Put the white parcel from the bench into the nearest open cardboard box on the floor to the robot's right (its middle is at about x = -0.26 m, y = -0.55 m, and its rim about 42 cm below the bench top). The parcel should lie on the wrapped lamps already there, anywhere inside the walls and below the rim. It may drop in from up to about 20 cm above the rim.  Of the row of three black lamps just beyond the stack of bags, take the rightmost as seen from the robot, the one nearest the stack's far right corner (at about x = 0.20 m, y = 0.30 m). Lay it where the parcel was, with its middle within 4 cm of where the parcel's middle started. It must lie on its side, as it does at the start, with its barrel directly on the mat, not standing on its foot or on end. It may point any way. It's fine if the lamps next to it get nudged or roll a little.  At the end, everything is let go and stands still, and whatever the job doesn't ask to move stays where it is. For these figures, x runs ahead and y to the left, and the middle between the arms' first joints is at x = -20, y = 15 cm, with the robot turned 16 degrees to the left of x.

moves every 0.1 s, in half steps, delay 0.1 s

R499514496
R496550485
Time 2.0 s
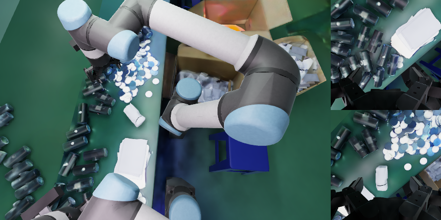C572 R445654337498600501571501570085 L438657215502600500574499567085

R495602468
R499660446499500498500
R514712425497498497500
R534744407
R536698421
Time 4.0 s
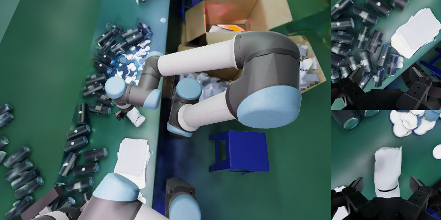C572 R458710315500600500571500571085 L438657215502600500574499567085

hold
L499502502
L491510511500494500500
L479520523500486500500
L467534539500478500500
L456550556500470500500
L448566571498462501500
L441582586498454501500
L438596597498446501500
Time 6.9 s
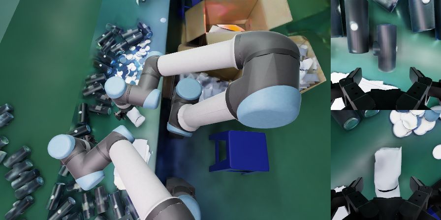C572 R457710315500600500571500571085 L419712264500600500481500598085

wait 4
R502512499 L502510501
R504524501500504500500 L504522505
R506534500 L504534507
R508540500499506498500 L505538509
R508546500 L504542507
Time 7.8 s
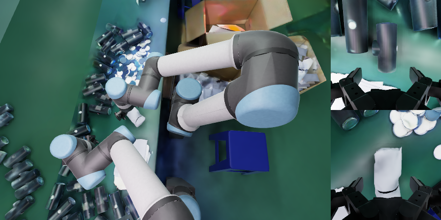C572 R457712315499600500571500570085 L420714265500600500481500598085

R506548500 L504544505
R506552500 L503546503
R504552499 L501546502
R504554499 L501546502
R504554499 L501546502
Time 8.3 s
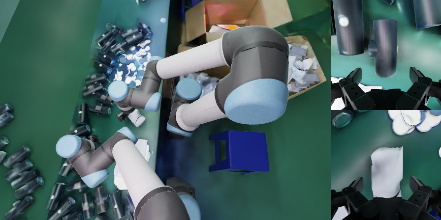C572 R458719315500600500573500569085 L420721265500600500481500598085

R504546499 L500540500
R504540499 L500536500
R504536499 L500534500
R504530499500500500460 L500528500500500500460
R504524499500500500460 L500522500500500500460
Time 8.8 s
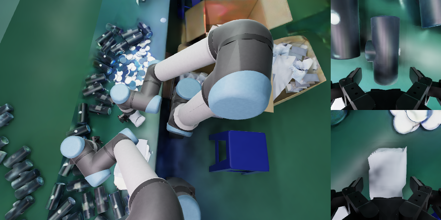C572 R458725315500600500573500569085 L420727265500600500481500598085

R504518499500500500460 L500514500500500500460
R504512499 L500508500
R504508499499500498460 L500504500500500500460
R504506499499500498460 L500502500500500500460
R504504499499500498460 L498502501500500500460
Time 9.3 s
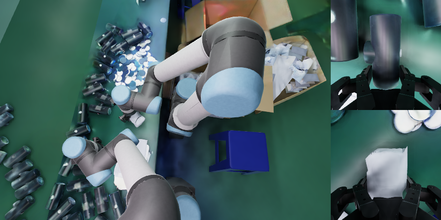C572 R458727315499600500573500569061 L420729265500600500481500598047

R504504499499500498460 L498500501500500500460
R504492499 L502484499500500500460
R504480499 L502472499500500500460
R504468499 L502460499
R504460499 L501452502
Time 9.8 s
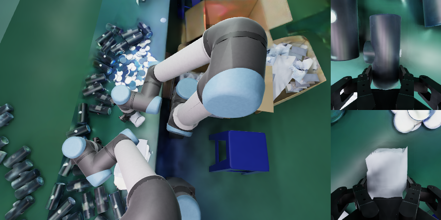C572 R458726315500600500573500569061 L420728265500600500481500598044

R502454499 L499446502
R500452500 L499446502
R500452500 L497444503
R500450500 L497444503
R500450500 L497442503
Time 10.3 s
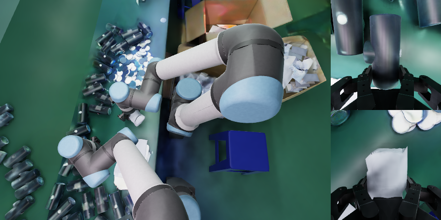C572 R459720315500600500573500569061 L421721265501600499481501598044

R498450501 L497442503
R498450501 L499442502
R498460501 L499454502
R498472501 L499466502
R500484500 L499478502
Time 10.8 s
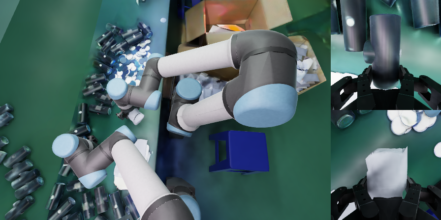C572 R458713315500600500573500569061 L421714265501600499481501598044

R500492500 L497484503
R500496500 L497490503
L499494502
hold
hold
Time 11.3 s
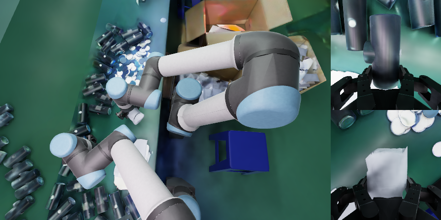C572 R459711315500600500573500569061 L420712265500600500481500598044

hold
hold
hold
hold
hold
L499504498
L501504498
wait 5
R497500505500502500490
R492498517500508500490
R483498536500514500490
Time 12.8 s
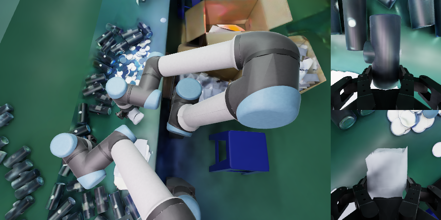C572 R458711315500600500573500569061 L420712265500600500481500598044

R474494562500524500490
R466492591500532500490
R461490619500542500490
R460490649500550500490
R466490678501560502490
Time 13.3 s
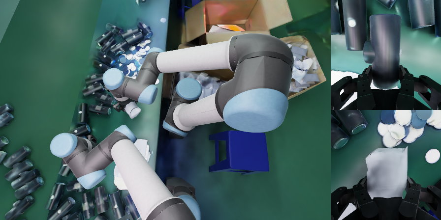C572 R454711325500600500581500558061 L420712265500600500481500598044

R477488704501566502490
R493488729501572502490
R515488749500578500490
R543490764500582500490
R543492706500564500490
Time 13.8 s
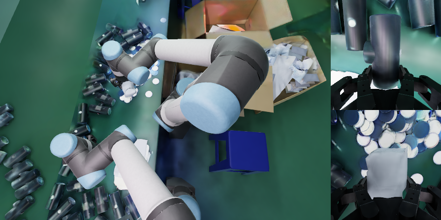C572 R451709356500600500596500527061 L420712265500600500481500598044

R567494710500566500490
R593494715500568500490
R624494731500576500490
R609496683500560500490
R634496684500564500490
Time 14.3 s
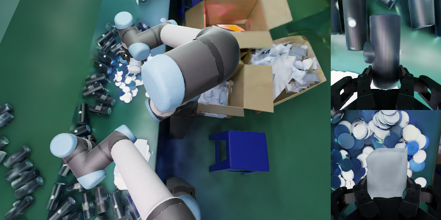C572 R462708390500600500600500490061 L420712265500600500481500598044

R660498679500568500490
R692498682500574500490
R659500642500558500490
R677500632500560500490
R692502620500560500490
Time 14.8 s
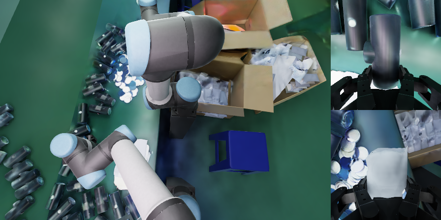C572 R485708416500600500590500457061 L420712265500600500481500598044

R711502612500562500490
R724502598500564500490
R721502580500560500490
R704504560500554500490
R681504544500546500490
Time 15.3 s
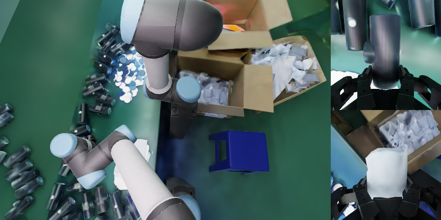C572 R516708432500600500572500431061 L420712265500600500481500598044

R648504528500538500490
R607502517500528500490
R569500509500518500490
R539500505502510499490
R520500503
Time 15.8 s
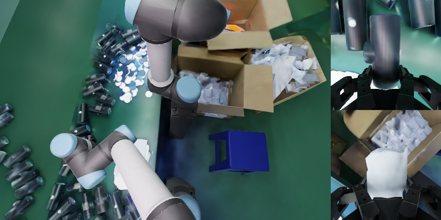C572 R536709437500600500558500419061 L420712265500600500481500598044

R509500504
R504500501
hold
hold
hold
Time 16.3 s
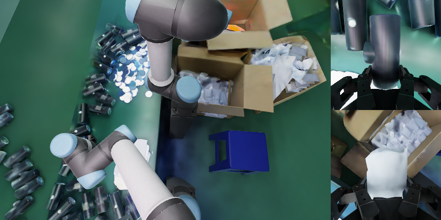C572 R538709437500600501557500418061 L420712265500600500481500598044

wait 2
R505506503
R519520515
R544542531
R572572548
R604604564
R633640572
R658674571
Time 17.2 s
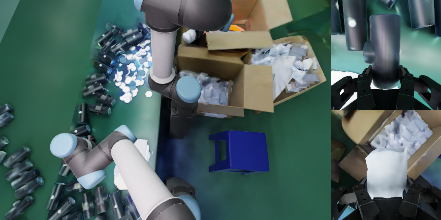C572 R546717442500600500557500418061 L420712265500600500481500598044

R628644555
R639670543
R649698528
R620662520
R630694504
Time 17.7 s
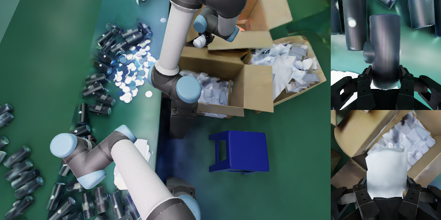C572 R567742450500600500557500418061 L420712265500600500481500598044

R633720485
R606680484
R608706465
R601722446
R578678453
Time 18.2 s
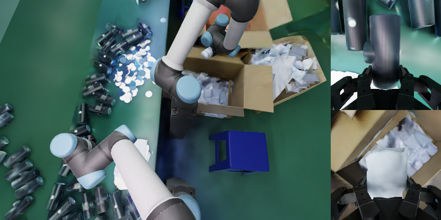C572 R585771448500600500557500418061 L420712265500600500481500598044

R572694438
R560696425
R549700415
R537690412
R525664420
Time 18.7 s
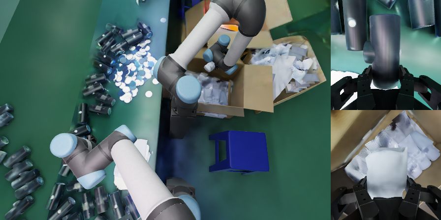C572 R595801438500600500557500418061 L420712265500600500481500598044

R515622437
R509580458
R504546476
R503524489
R503512497
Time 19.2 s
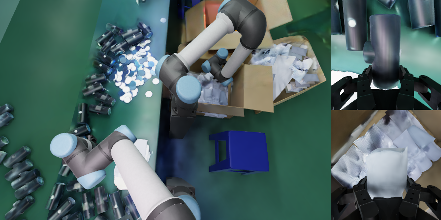C572 R597818429500600500557500418061 L420712265500600500481500598044

R502506499
R502504501
hold
hold
hold
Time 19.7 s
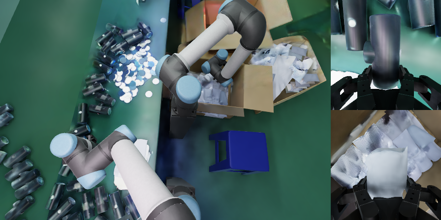C572 R598819429500600500557500418061 L420712265500600500481500598044

L507500517
L530504562
L569508626
L621514688
L671520734
L649518692
L682520698
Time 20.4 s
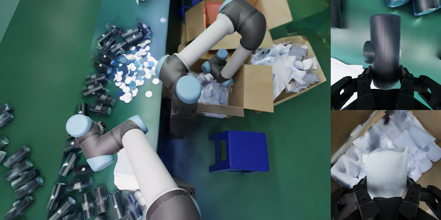C572 R598819429500600500557500418061 L432713285500600500481500598044

L699520684
L661518641
L663516626
L633514595
L595512564
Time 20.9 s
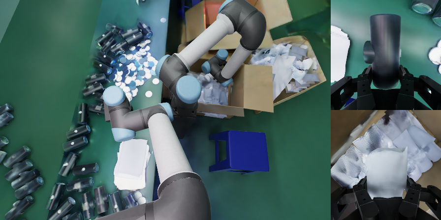C572 R598819429500600500557500418061 L458715310500600500481500598044

L562508541
L535506521
L518506512
L510504505
L505504503
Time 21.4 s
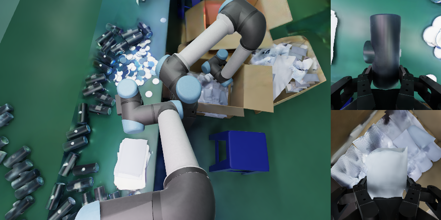C572 R598819429500600500557500418061 L467716316500600500481500598044

L502504501
hold
hold
hold
hold
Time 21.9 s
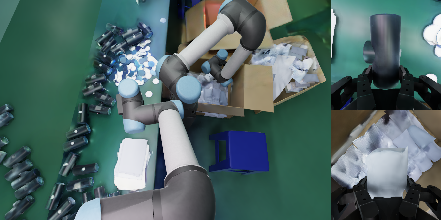C572 R598819429500600500557500418061 L468716317500600500481500598044

hold
R500500500500500500524 L498510501
R500500500500500500524 L498522501
R500500500500500500524 L498534501
R500500500500500500524 L499544498
R500500500500500500523 L499548496
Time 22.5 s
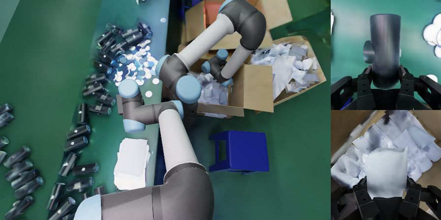C572 R598819429500600500557500418069 L468718317500600500481500598044

R500500500500500500509 L499550496
L499546496
L499542496
L498534494
L500526494
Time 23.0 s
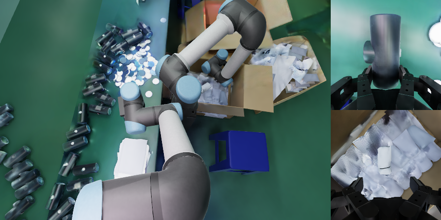C572 R598819429500600500557500418085 L467725317500600500481500598044

R500492500 L500520494498500501540
R500484500 L498514494498500501540
R500474500 L499510496498500501540
R500466500 L499506496500500500540
R500460500 L499492496500500500540
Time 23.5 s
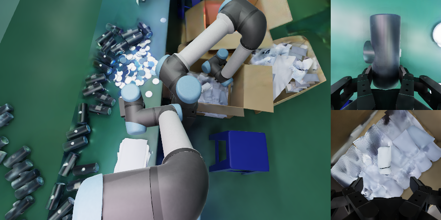C572 R598818429500600500557500418085 L467728317500600500481500598052

R500456500 L501480496500500500526
R500452500 L501468496500500500512
R500452500 L501458496
R500450500 L499452498
R500452500 L499450498
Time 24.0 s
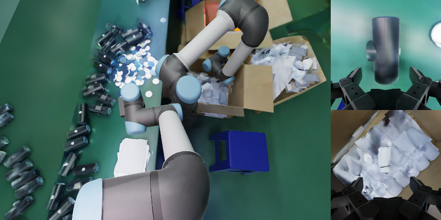C572 R598811429500600500557500418085 L467725317500600500481500598084

R500452500 L499448498
R500452500 L499448498
R499452498 L499446498
R499452498 L499446498
R499452498 L499446498
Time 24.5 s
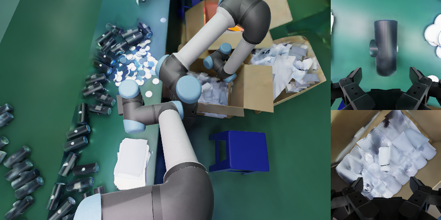C572 R598804429500600500557500418085 L467718317500600500481500598085

R500452500 L499448498
R500464500 L499460498
R500476500 L499470498
R500486500 L499482498
R500494500 L499488498
